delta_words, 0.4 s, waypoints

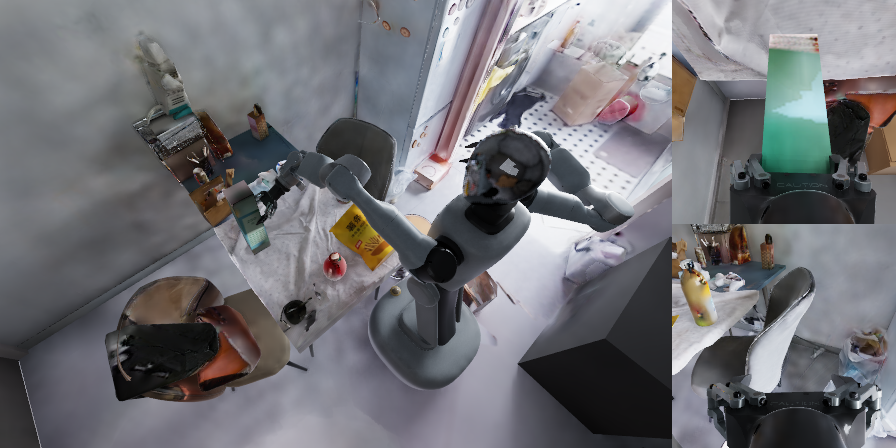R 585 982 1021, -73 57 38, 46 -1 89, 101. L -329 972 652, -69 51 -51, 59 -2 -81, 72. Camera 1201, 0 84 54, 100 0 0

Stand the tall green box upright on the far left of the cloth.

L left 2 down 11 near 1 tipaway 0 close 39
